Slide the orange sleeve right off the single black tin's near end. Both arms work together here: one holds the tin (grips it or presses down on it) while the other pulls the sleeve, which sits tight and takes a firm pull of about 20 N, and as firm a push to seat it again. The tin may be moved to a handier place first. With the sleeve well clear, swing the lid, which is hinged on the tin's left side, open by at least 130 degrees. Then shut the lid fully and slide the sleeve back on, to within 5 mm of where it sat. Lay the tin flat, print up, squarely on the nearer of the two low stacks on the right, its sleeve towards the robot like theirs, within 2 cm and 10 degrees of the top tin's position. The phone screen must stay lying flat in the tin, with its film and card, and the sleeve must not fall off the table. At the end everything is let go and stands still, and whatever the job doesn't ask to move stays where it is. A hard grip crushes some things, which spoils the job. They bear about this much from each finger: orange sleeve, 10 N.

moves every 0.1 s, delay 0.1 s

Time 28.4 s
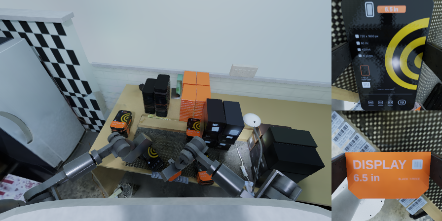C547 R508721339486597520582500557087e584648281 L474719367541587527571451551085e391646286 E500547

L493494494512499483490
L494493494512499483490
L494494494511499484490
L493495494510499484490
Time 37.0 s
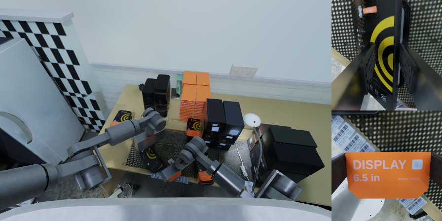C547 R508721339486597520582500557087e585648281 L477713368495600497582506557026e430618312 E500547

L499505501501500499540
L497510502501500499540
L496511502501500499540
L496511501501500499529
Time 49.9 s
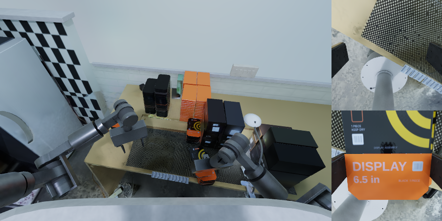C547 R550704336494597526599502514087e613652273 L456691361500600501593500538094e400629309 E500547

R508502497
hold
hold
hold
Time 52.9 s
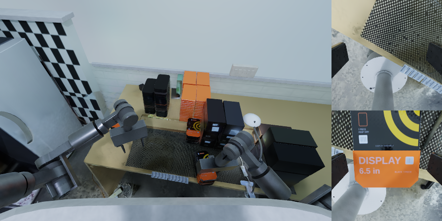C547 R555705335497598518599501511093e614651274 L456691361500600501593500538094e401629309 E500547

R500476507
R500481506
R499490503
R499498501
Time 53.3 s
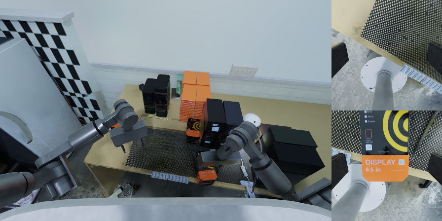C547 R555695337497598518599501510093e613649279 L456691361500600501593500538094e401629309 E500547

hold
hold
hold
hold
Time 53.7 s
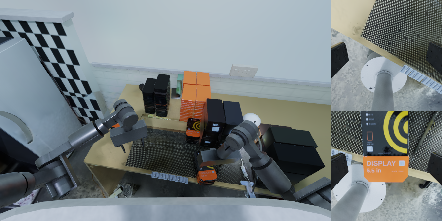C547 R555695338497598518599501510093e613649279 L456691361500600501593500538094e401629309 E500547

hold
hold
hold
hold
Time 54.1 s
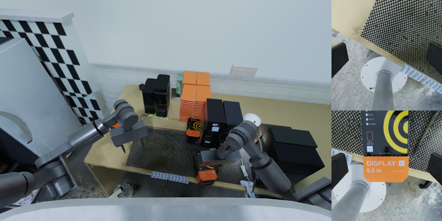C547 R555695338497598518599501510093e613649279 L456691361500600501593500538094e401629309 E500547

hold
hold
hold
hold
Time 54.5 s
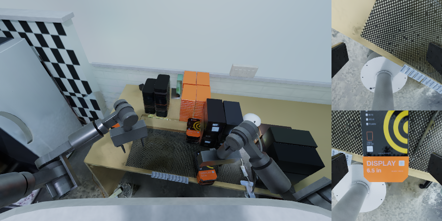C547 R555695338497598518599501510093e613649279 L456691361500600501593500538094e401629309 E500547

done
